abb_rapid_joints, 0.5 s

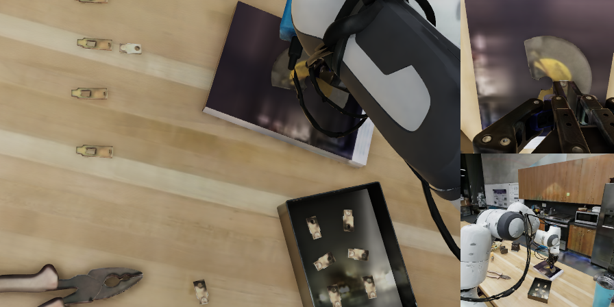R joints -11 17 0 -111 3 128 97, 600 -113 35, 0 3 -100, 94 -34 -1, 11. Camera 297 206 695, 27 -27 -92, -7 -96 26
MoveAbsJ [-10.9,16.8,-0.3,-111.3,2.8,128.2,97.1], vmax, fine, tool0;
g_MoveTo 11.3;

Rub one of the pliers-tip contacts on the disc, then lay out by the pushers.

MoveAbsJ [-9.8,17.3,-0.5,-111.4,0.6,129.0,99.0], vmax, fine, tool0;
g_MoveTo 0.0;
